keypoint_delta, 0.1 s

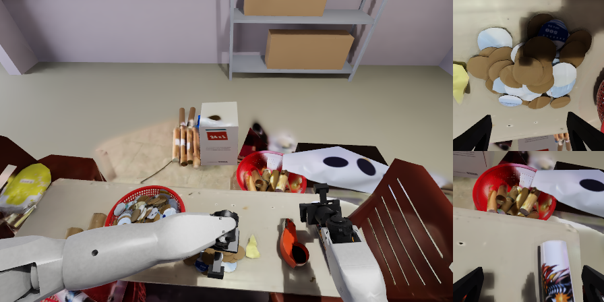R 332 740 428, 5 63 77, 99 -13 4, 89. L -21 729 281, -10 98 19, -99 -12 9, 67. Base. Camera 880, 1 73 69, 100 -1 0

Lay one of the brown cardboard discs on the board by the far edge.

R500500500 L500501501496499501505500500
